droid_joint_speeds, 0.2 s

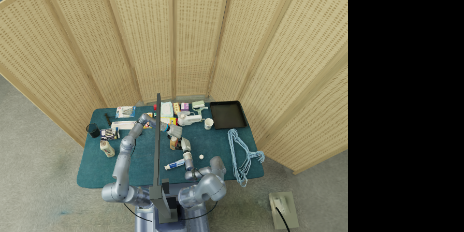R joints 41 -118 11 -73 -49 78 1, 424 -43 78, 35 91 -21, 93 -36 0, 49, tips -12 91 132, -20 135 150, -25 79 87, -35 84 69, -49 88 54. L joints -92 -99 -39 -17 17 -68 110, 425 -49 158, -1 5 -100, -11 -99 -5, 56, tips -13 78 141, -4 124 160, 12 71 99, 28 78 86, 43 81 74. Camera -168 -49 1384, 54 0 -84, -3 -100 -2

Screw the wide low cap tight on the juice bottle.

[0.00, 0.00, 0.00, 0.00, 0.00, 0.00, 0.00, 1.00, 0.000, 0.000, 0.000, 0.000, 0.000, 0.000, 0.000, 0.000, 0.000, 0.000, 0.000, 0.000, 0.000, 0.000, 0.000, -0.02, -0.04, -0.07, 0.12, 0.07, -0.06, 0.01, 0.35, 0.000, 0.000, 0.000, 0.000, 0.000, 0.000, 0.000, 0.000, 0.000, 0.000, 0.000, 0.000, 0.000, 0.000, 0.000]
